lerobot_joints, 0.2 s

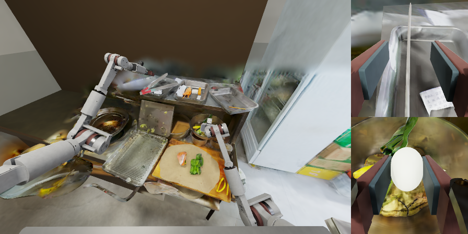R joints 128 -98 -104 -87 -27 77 28, 743 -235 214, 79 -27 -55, -31 -95 2, 29. L joints -151 -94 113 -72 -17 68 -5, 939 176 509, 80 -35 -48, -40 -92 -1, 43. Torso joints 620. Base. Head 0 38. Camera 112 -1 787, 78 0 -62, 0 -100 0
{"right_j1.pos": 128.2, "right_j2.pos": -98.0, "right_j3.pos": -104.2, "right_j4.pos": -86.6, "right_j5.pos": -27.3, "right_j6.pos": 77.1, "right_j7.pos": 28.3, "right_grip.pos": 37, "left_j1.pos": -151.3, "left_j2.pos": -94.2, "left_j3.pos": 112.9, "left_j4.pos": -71.9, "left_j5.pos": -17.0, "left_j6.pos": 68.2, "left_j7.pos": -5.2, "left_grip.pos": 54, "t1.pos": 619.9, "forward.pos": 0.0, "left.pos": 0.0, "turn_left.pos": 0.0, "pan.pos": 0.0, "tilt.pos": 38.0}

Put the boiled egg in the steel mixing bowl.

{"right_j1.pos": 128.3, "right_j2.pos": -95.1, "right_j3.pos": -100.3, "right_j4.pos": -79.0, "right_j5.pos": -25.0, "right_j6.pos": 67.7, "right_j7.pos": 28.7, "right_grip.pos": 32, "left_j1.pos": -151.3, "left_j2.pos": -94.2, "left_j3.pos": 112.9, "left_j4.pos": -71.9, "left_j5.pos": -17.0, "left_j6.pos": 68.2, "left_j7.pos": -5.2, "left_grip.pos": 55, "t1.pos": 619.9, "forward.pos": 0.0, "left.pos": 0.0, "turn_left.pos": 0.0, "pan.pos": 0.0, "tilt.pos": 37.8}
